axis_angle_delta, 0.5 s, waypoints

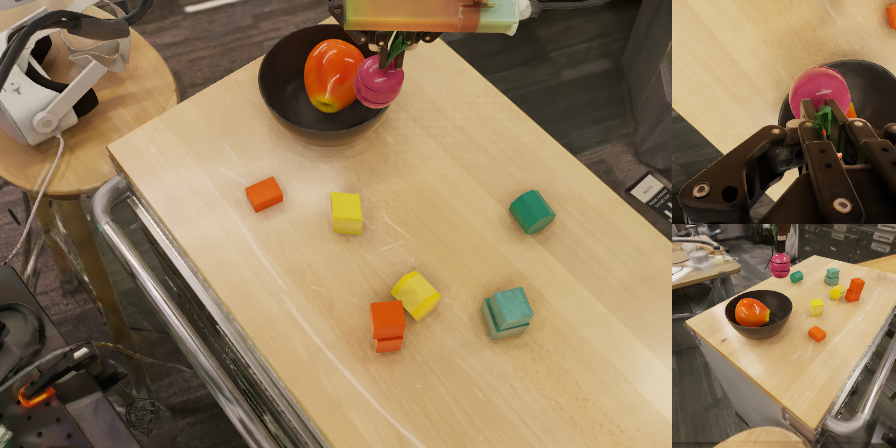R 631 76 182, 0 4 -100, -81 59 2, 13. Camera 282 -273 726, 30 37 -88, 78 -62 0

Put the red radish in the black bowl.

position: -1.1 3.2 -0.2; rotation: -0.76 0.16 -0.63 2.5; gripper: 0.0
